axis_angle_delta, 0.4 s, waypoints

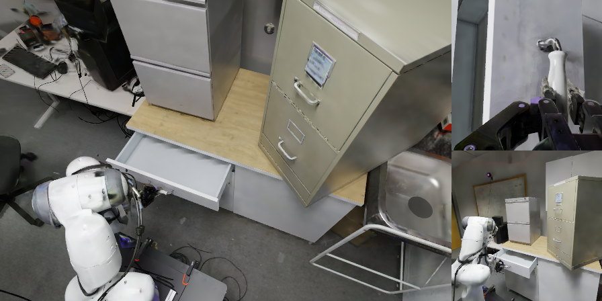R 425 184 -88, 79 -41 -45, -50 -3 -86, 13. Camera 88 -346 1102, 49 23 -84, 42 -91 -1

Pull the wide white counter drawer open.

position: -2.0 0.1 -0.3; rotation: 0.13 0.99 -0.02 1.4; gripper: 0.0
